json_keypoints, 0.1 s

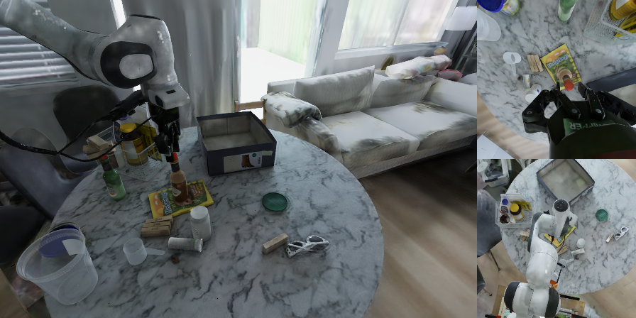R 588 -34 187, 0 0 -100, 86 51 0, 50. Camera 231 -515 567, 67 47 -57, 57 -82 0
{"arm": {"points": [588.5, -33.9, 307.5, 558.2, -51.4, 187.4, 618.7, -15.9, 187.5]}}

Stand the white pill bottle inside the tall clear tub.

{"arm": {"points": [587.7, -34.8, 325.4, 557.2, -52.2, 205.4, 617.7, -16.5, 205.4]}}
